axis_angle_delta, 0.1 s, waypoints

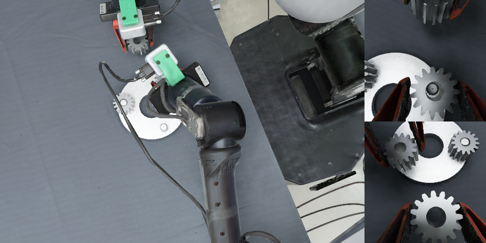R 265 -146 69, 12 62 -77, 98 -19 0, 42. L 241 -58 52, 15 -61 -77, -97 -24 0, 42. Camera 294 153 823, -6 -16 -99, -93 38 0

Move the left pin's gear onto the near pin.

right position: 0.0 0.0 0.0; rotation: 0.23 0.95 0.20 0.6; gripper: 2.4
left position: -0.1 -0.1 -0.2; rotation: -0.28 -0.50 -0.82 0.5; gripper: 2.5
